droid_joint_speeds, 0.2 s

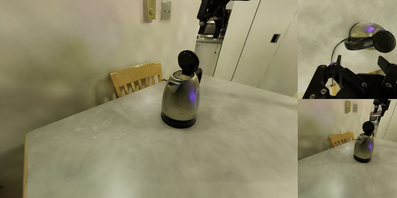R joints -6 15 -2 -96 13 109 -3, 625 -42 329, -2 21 -98, 20 96 20, 87. Camera 383 477 363, 65 -56 -52, -66 -76 -1

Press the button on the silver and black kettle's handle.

[0.00, 0.01, 0.00, 0.00, 0.00, 0.01, -0.01, 0.00]
